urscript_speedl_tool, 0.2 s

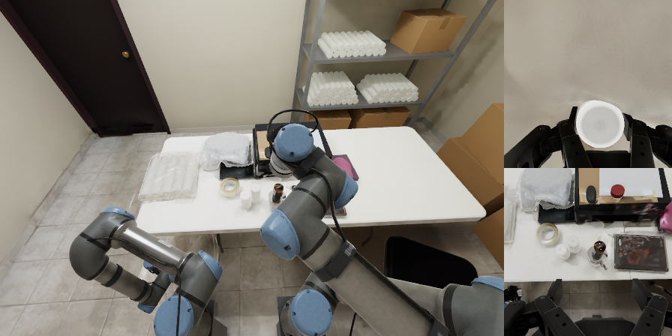R 73 549 458, 0 88 47, 100 -1 2, 87. L -490 1384 368, 18 98 8, 44 0 -90, 54. Camera 982, -2 75 66, 100 3 0

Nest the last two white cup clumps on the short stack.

speedl(in_tool([0.000, 0.000, 0.000, 0.00, 0.00, 0.00]), a=5) # right
rq_move(1) # right
speedl(in_tool([-0.001, -0.002, -0.004, 0.02, -0.02, 0.00]), a=5) # left
rq_move(138) # left
